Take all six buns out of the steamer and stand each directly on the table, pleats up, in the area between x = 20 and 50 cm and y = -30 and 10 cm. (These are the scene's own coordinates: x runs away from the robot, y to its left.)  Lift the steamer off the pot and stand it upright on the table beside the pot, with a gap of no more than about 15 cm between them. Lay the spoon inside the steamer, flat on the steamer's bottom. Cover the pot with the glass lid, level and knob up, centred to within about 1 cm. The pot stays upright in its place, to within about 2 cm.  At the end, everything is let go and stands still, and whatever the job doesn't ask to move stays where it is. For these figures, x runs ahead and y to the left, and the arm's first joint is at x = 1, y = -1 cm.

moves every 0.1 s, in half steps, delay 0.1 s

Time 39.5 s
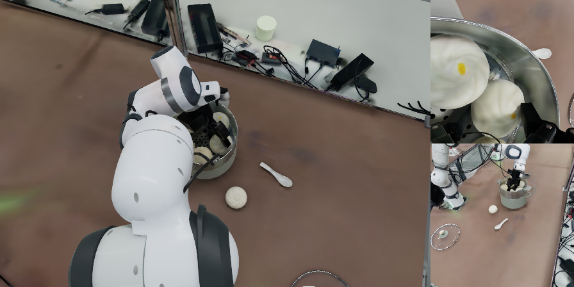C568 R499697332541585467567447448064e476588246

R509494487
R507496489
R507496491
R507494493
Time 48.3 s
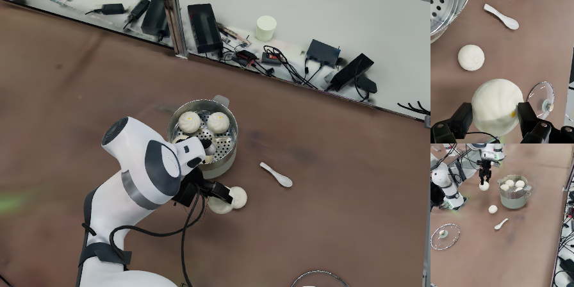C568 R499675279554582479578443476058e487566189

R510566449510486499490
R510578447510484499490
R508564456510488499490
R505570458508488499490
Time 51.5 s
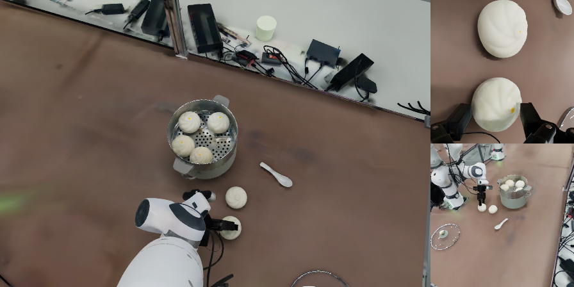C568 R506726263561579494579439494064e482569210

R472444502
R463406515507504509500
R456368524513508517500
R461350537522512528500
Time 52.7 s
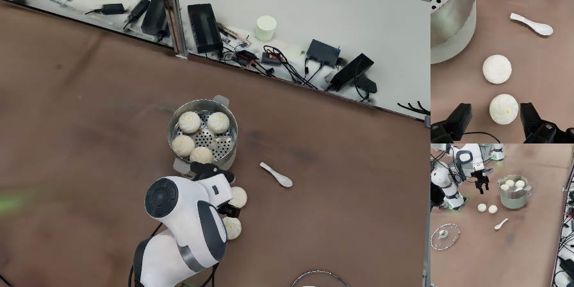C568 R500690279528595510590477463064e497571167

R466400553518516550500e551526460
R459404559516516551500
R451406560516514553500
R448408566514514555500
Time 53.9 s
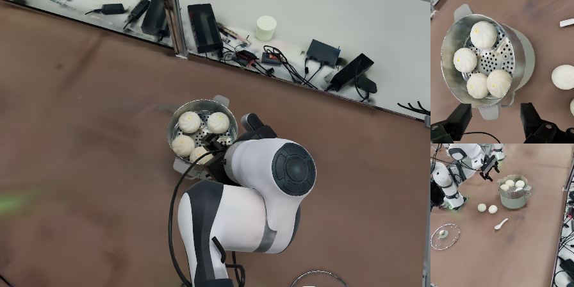C568 R495658307471590533564544437064e513575165

R462484517499492510500
R463486513499492508500
R465484513499492508500
R471486512500492506500
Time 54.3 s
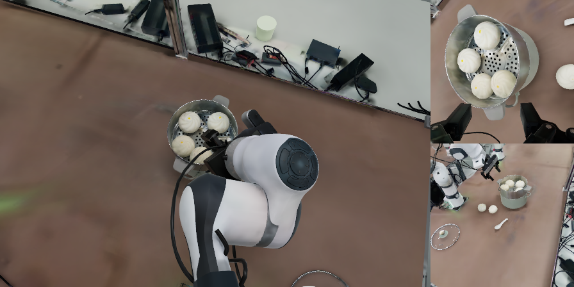C568 R494658308468589533563546437064e513575167

R479490506500496504500
R490496501
R496500496
R501500492
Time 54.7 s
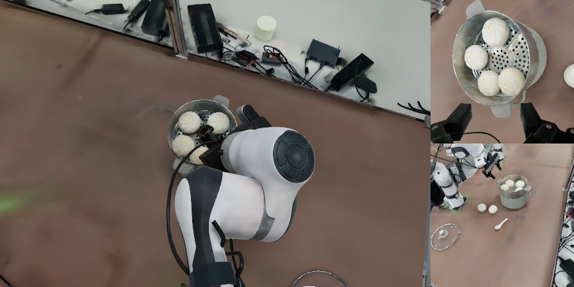C568 R491656310466588533564547439064e513574169

R500500494
R500498494
R500498496
R502498496
R502498496
R502498496
R502498496
R500498496
R500498496
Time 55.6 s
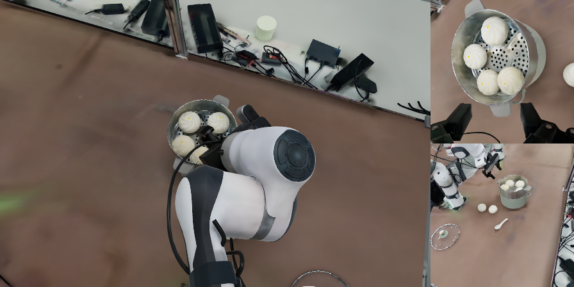C568 R491656310466588532563547439064e513574169

R498498496
R498498496
R496498496
R496500496
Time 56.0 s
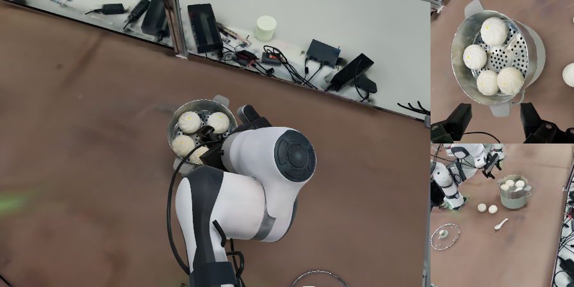C568 R491656310466588533563547439064e512574169

R496500498
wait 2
R498502498e504502498
R500506498e502502498
R500508498e502500500
R502506500e500500500
R504504502
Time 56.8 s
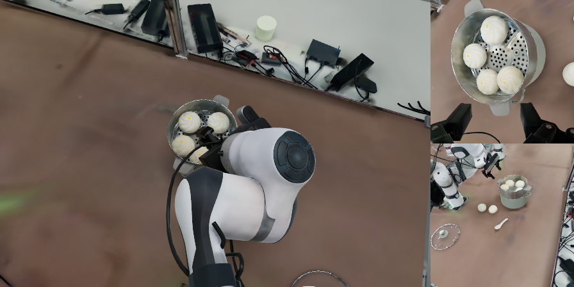C568 R491656309466588532564547439064e512574169

R504502502
R504502502
R502502502
R502502502
R502502504
R502502504
R502502504
R502502504
R502502504
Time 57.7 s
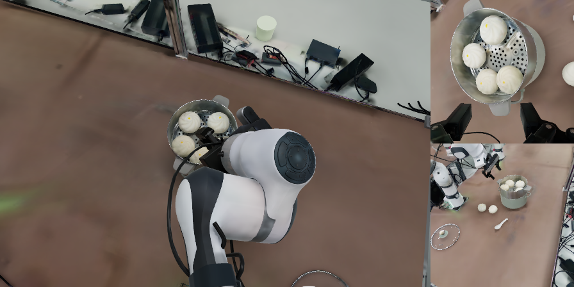C568 R491657309466588532563547439064e512574169

hold
hold
hold
hold
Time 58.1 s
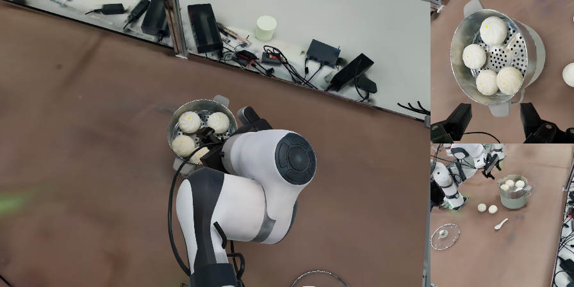C568 R491657310466588533563547439064e513574169

hold
R489514511498484498500
R478528522496470496500
R469540536494458496500
R466548547493452493500
R469550556491450493500
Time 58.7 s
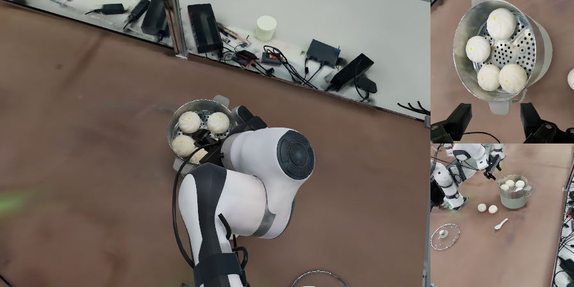C568 R488660310460587530571549449064e514574173

R473548560491448491500
R477546562491448489500
R479546560493448489500
R479546560495448490500
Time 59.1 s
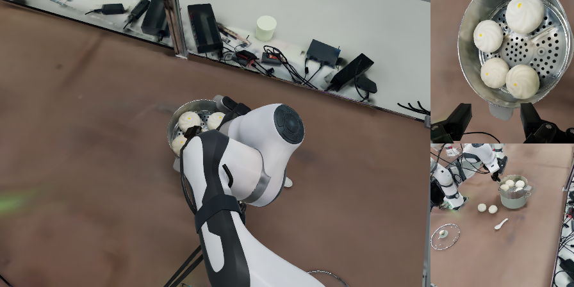C568 R482667316453586518581551469064e512571189

R483546555495452490500
R492530548497464488500
R496530548499462484500e252516636
R492532548499458484500
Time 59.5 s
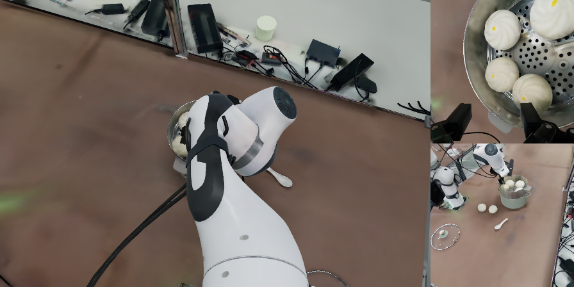C568 R477674321445583507582555487064e497569207

R486550545499450488500
R489572541497450488500
R491570531493462489500
R490562523493474491500
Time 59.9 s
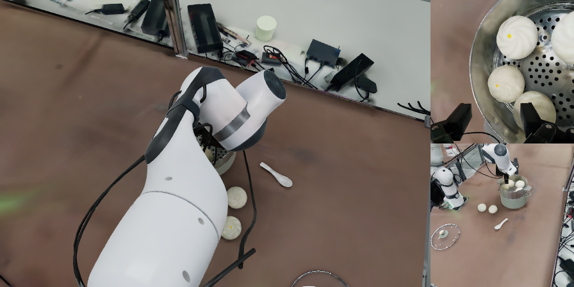C568 R474679327446584499584554508064e474573222

R488546519495484494500
R483532515494490498500
R483524511496492498500
R485522509494494498500
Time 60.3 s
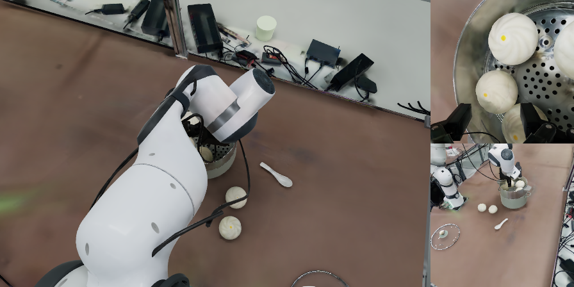C568 R473687329448585494584552513064e467579231

R489522509494494498500
R489524511494496498500
R491526511496494498500
R491526511496494496500
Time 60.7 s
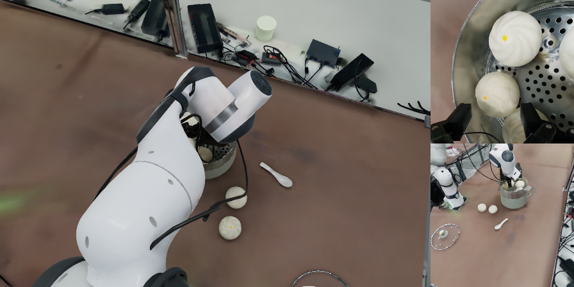C568 R472689329447585493583553514064e466580232

R493524511496494496500
R493518511494496496500
R495514512496496496500
R497510512496496496500
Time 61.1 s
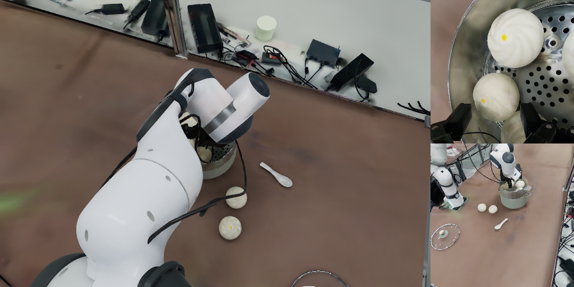C568 R471691329447584493583554515064e466581233

R497508512496496496500
R499508512496498496500
R499508510496498496500
R498508504494498498500
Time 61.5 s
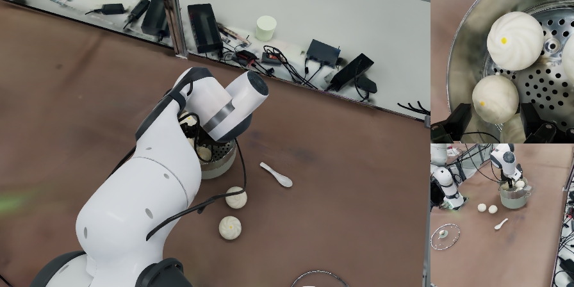C568 R471691330448585493584553516064e465581234

R498504500
hold
hold
R500494498
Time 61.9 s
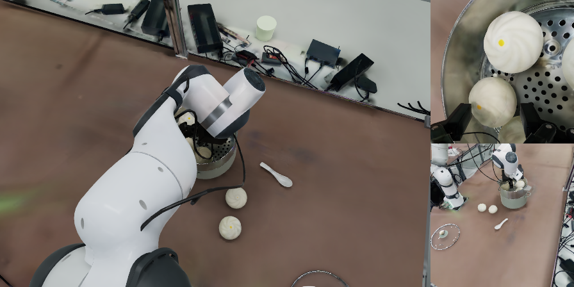C568 R471693330449586490584552516064e464583237

R498492498
R498494498
R496494498
R496494498
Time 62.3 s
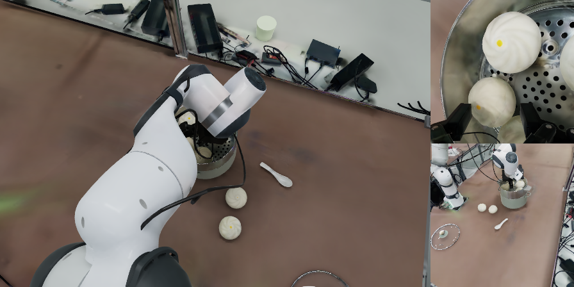C568 R471693331449585490584552515064e464584237

R496494498
R496494498
R496494498
R496494498
R496494498
R498496498
R498498496
R498500496
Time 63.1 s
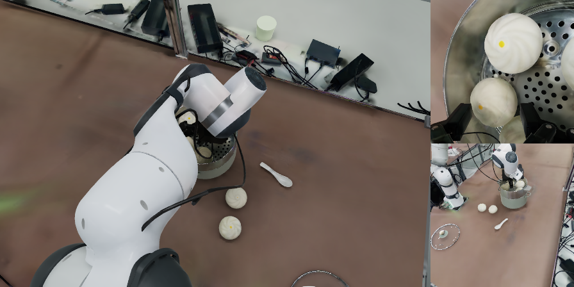C568 R471692331449585490584552515064e464583236

R500502496
R500504496
R500504496
R494512496
R490518495
R490516497
R488518499
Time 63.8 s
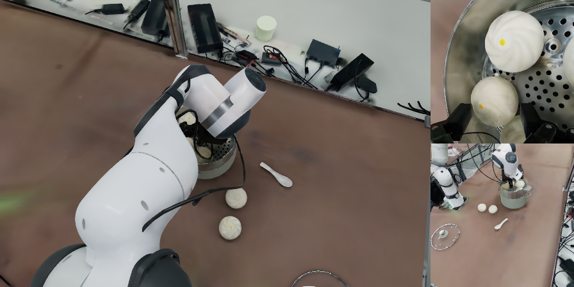C568 R470693330448585490584553515064e464583236

R488520503
R490518505
R491522507
R493524507
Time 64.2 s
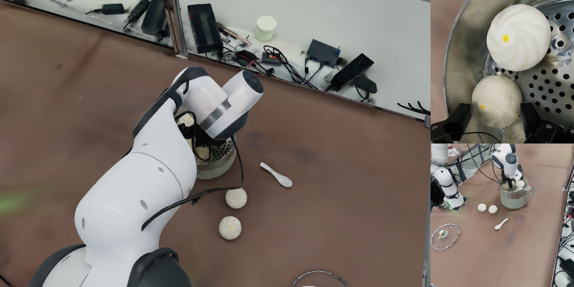C568 R468694329447584489583554514064e464583236

R493526507
R495526508504500496500
R495524508
R495522508
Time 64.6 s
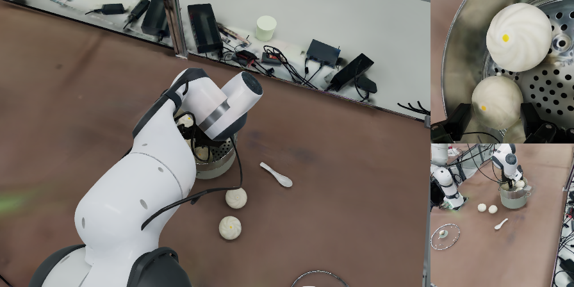C568 R468695329447584489583554514064e464583236

R495520508
R497518508
R497516508
R500512506
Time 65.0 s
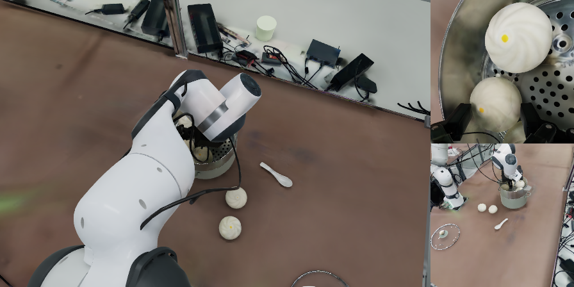C568 R467696329448585490583553514064e463583236

R502510504
R504508504
R504506502
R504504502
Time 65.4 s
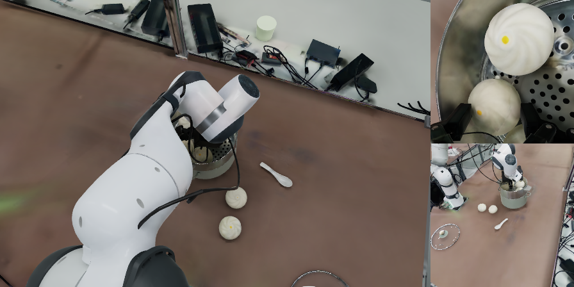C568 R467697330448585491584553515064e463584236

R504500502
R504500502
R504498502
R504498502
R504498502
R504498502
R504498502
R504498502
R504498500
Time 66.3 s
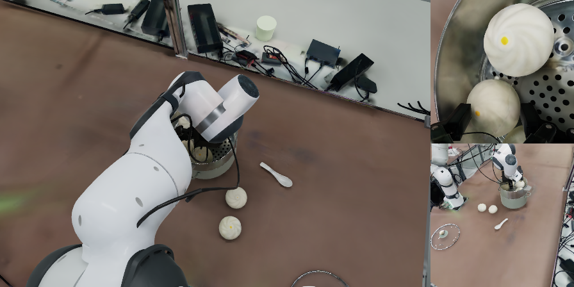C568 R467697330448585491584553515064e462584237

R504498500
R504500498
R504500498
R504500498500502500460
R504498498500502500460
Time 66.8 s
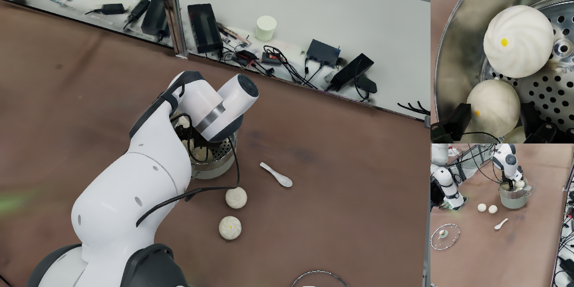C568 R467697330449585491584552516064e462584237

R502498498500500500460
R502502496498500500460
R502502496498500500460
R502502496498500500460
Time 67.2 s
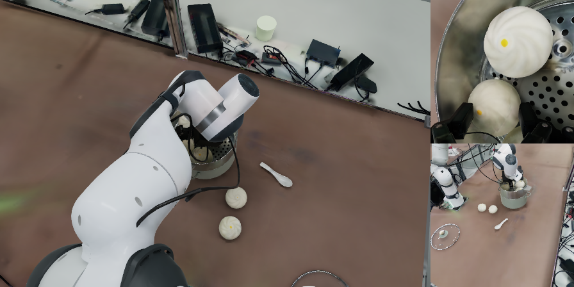C568 R467697330448585491584552516059e462584237

R502502496
R502502496
R502502496
R502502496
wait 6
R502498498
R502496500
R504492500
R504490500
R504486500
R506482502
R506478502
R508476503
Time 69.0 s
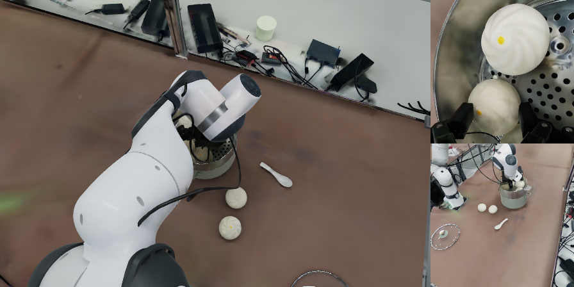C568 R468697330448585490584553514058e462584237

R506478502
R502480504
R498480504
R496482504
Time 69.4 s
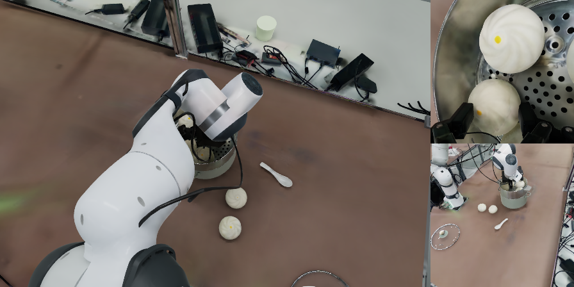C568 R469696330449585490584552514058e463584237

R494482503
R494480503
R494482503
R494484503
R494488500
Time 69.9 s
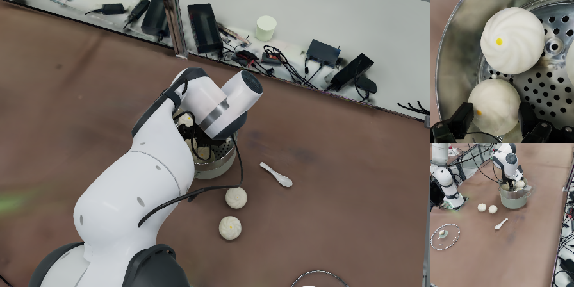C568 R469695330449585490584552515058e463584237

R494492498
R494494496
R494494496
R494496496
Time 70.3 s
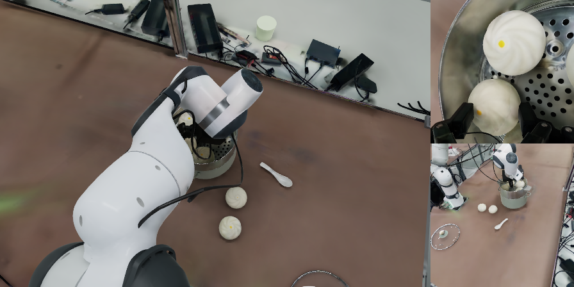C568 R469694331449585490584552515058e463584237

R494498496
R496500496
R496502496
R496504496
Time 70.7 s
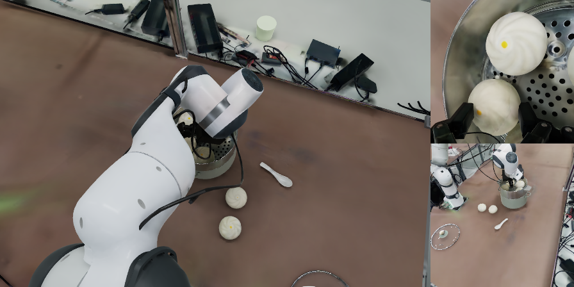C568 R469693331449585490584552515058e463584237

R498504496
hold
hold
hold
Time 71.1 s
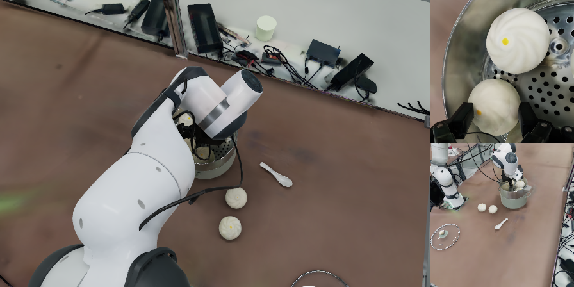C568 R468694330448585489584553515058e463583236

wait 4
R506494504
R508484503
R518464505
R524444506
R533414509
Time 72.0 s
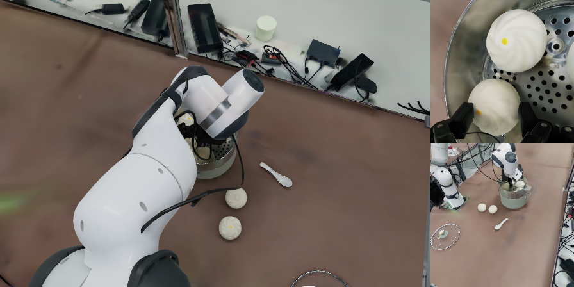C568 R470692330449585490584552515058e464582235

R539388509
R552368504
R562356501
R569380486e552476474
